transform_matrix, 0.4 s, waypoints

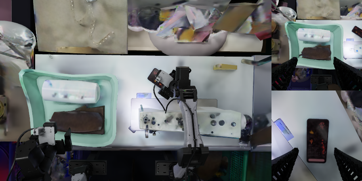R 470 -177 60, 16 27 -95, 84 -55 -1, 93. L 275 289 316, 49 2 -87, 0 -100 -2, 94. Camera 462 -12 1098, -3 -1 -100, 1 -100 1
right matrix: 0.522 0.838 0.162 0.470 0.795 -0.546 0.266 -0.177 0.311 -0.010 -0.950 0.060; gripper: 0.093
left matrix: 0.870 0.002 0.494 0.275 -0.010 -1.000 0.022 0.289 0.494 -0.024 -0.869 0.316; gripper: 0.094

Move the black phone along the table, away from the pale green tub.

right matrix: 0.549 0.826 0.128 0.468 0.787 -0.562 0.255 -0.177 0.282 -0.039 -0.959 0.014; gripper: 0.094
left matrix: 0.869 0.002 0.494 0.275 -0.010 -1.000 0.022 0.289 0.494 -0.024 -0.869 0.316
